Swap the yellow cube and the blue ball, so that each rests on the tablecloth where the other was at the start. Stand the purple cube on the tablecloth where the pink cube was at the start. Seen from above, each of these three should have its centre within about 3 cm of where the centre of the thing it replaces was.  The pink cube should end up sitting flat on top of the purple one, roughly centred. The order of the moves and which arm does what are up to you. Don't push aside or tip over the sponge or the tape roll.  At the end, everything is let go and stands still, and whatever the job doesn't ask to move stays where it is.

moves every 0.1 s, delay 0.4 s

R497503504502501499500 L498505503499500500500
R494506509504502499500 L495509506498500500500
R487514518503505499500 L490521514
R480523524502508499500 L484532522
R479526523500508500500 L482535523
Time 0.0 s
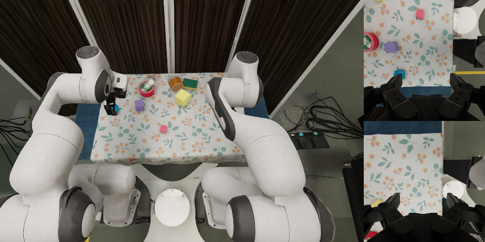C563 R551713370499600497499497400085e550627254 L427709376500600502497502400085e425628256

R476531528498509500500 L479542525497501501500
R474533531497510501500 L478544527497501502500
R474531533497510501500 L478543527497501502500
R472531536497510502500 L477544527497502502500
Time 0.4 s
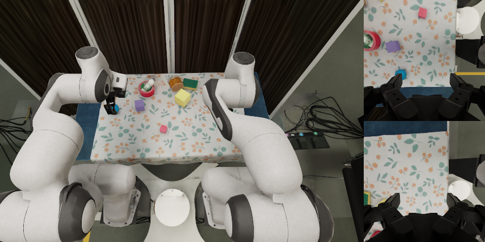C563 R549714375500600502496502400085e550626256 L426711379501600503498503400085e425626259

R471530538498511502500 L476544528497502502500
R472529538498511502500 L477542528498502502500
R471530538498511501500 L476542529498501501500
R470531538498511501500 L476542531498502501500
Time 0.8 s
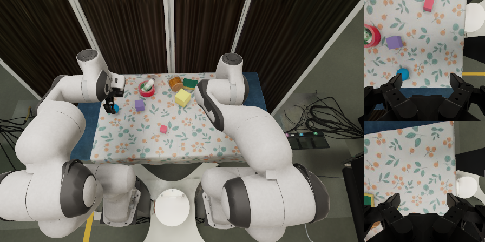C563 R543722382501600502488502401085e549622267 L421722385501600502499502400085e425622270

R471530537498510501500 L476541530497502501500
R472531537498510501500 L476542531497502502500
R473532538498511501500 L477544532497501502500
R475531537498511501500 L478543531
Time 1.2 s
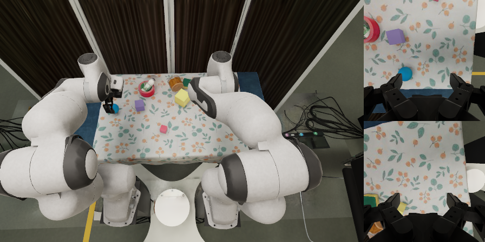C563 R536729391501600502479502402085e547619281 L415733392501600502499502400085e424620283

R475532538498510500500 L477544531
R475532539498510499500 L477545532
R475531538499510499500 L478543531
R474532539499510499500 L480541529
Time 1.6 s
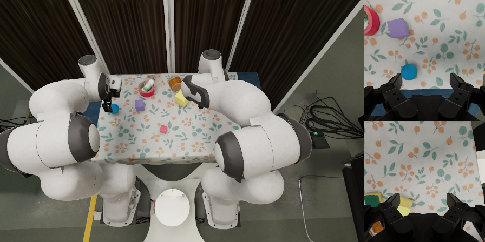C563 R528736400500600501469501405085e546619295 L410743399501600501498501400085e423619297

R474533539499510499500 L482539527
R475532537499509499500 L485535525
R474533538499510500500 L488529520
R475532538499510500500 L491523516
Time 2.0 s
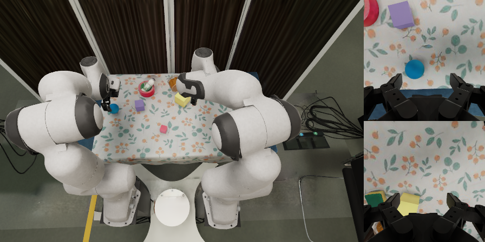C563 R521744409499600501461500408085e546622309 L404753406499600500498500400085e422621312

R477530536500509499500 L494518513
R483525529500507499500 L496513510
R486522525500506499500 L497510507
R489519522500505499500 L498508505
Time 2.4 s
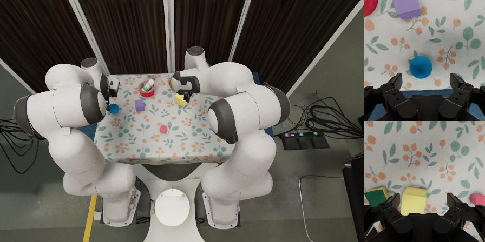C563 R514751418499600500452500412085e544626322 L399761412498600500498499400085e421625323

R491516520500505498500 L498508504
R492515518500505498500 L498508504
R493514516500504498500 L498508504
R494513513500504498500 L498507504
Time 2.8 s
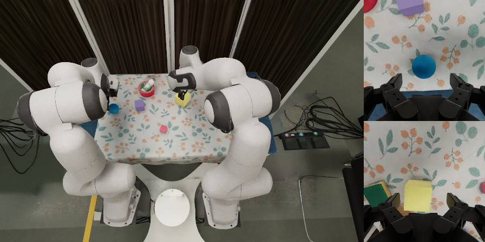C563 R508757425498600500447499415085e543631331 L398763413498600499497499400085e420626326

R496512512500503498500 L498506503
R496512512500503498500 L499504502
R496512512500503498500
R497511510500503498500
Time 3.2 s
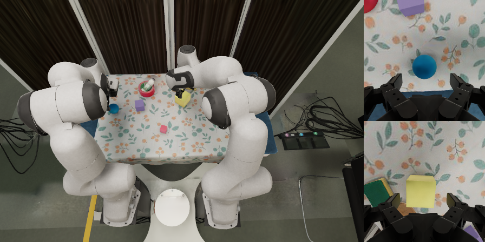C563 R505760429498600500444499417085e542634335 L398764414499600499497499400085e420627327

R498510508500503498500 L501498500
R500509506500502498500 L501497499
R501507505500502497500 L501498499
R501506504 L501498498
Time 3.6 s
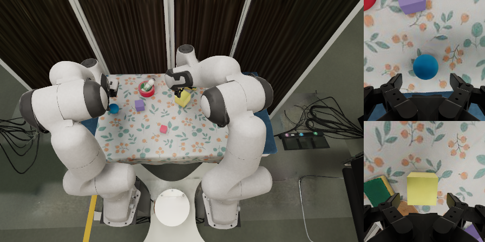C563 R504761431498600500443499418085e541635337 L398766414500600499497499400085e420628329

R501506504 L501498498
R500506503 L501498498
R500505502 L501498498
R500503501 L501498498
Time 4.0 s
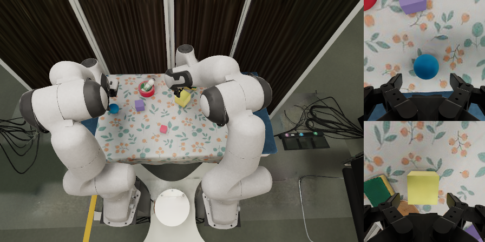C563 R503762432499600500442499419085e541636339 L398766415500600499497499400085e420628329

L501498498
L501498498
R501498499 L501498498
R501498499 L501498498
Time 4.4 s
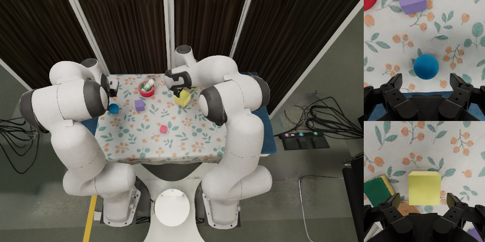C563 R503763433500600500441500419085e540637340 L398766415500600499497499400085e420628329

R501498499 L501498498
R501498498 L501498498
R501498498 L501498498
R501498499 L501499498
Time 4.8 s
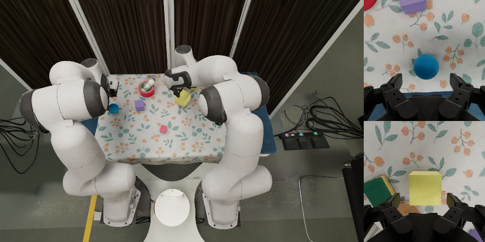C563 R503764433500600500441500419085e540638340 L398766415500600499497499400085e420628329

R501498499 L501500498
R501498499 L501500498
R501498499
R501498499
R501498499
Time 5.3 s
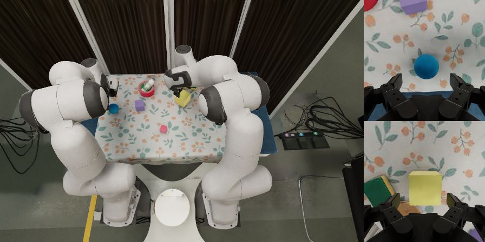C563 R503764433500600500441500419085e540638340 L398765415500600500497500400085e420627328

R500499499
R500499499
hold
hold
hold
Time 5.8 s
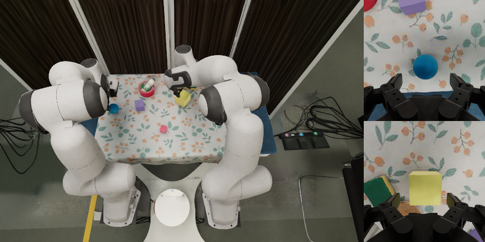C563 R503763433501600500441500419085e540638340 L398765414500600499497499400085e420627328

R500505499 L500504502
R499510499 L500508503
R499521499 L500519504
R498530500 L500528504
R498534502 L500533504
R497535505 L499536506
R496532506 L499534507
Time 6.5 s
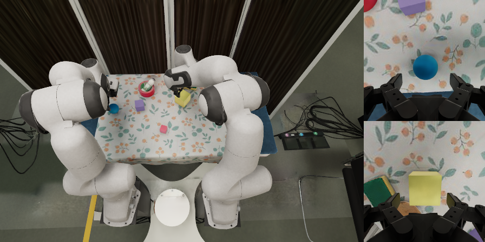C563 R503764433501600500441500419085e540638340 L398765414500600499497499400085e420627328

R495527506 L500531508
R495522507 L500526509
R495519507 L501523509
R496516508 L500520510
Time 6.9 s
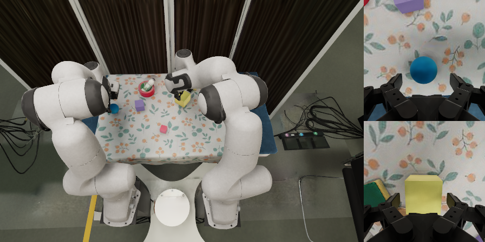C563 R504770431501600499441500419085e540640342 L398771413500600499498499400085e420629331

R496516507 L500519509
R496517506 L500519508
R496517506 L500519508
R496515506 L500518508
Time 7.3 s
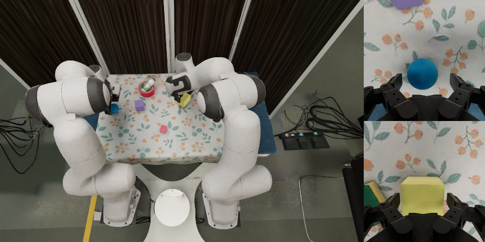C563 R504775431501600498441499419085e539642345 L398775413500600498498498400085e420631335

R496512506 L500516508
R496510506 L500514508
R496509506 L500513508
R497508506 L500512509
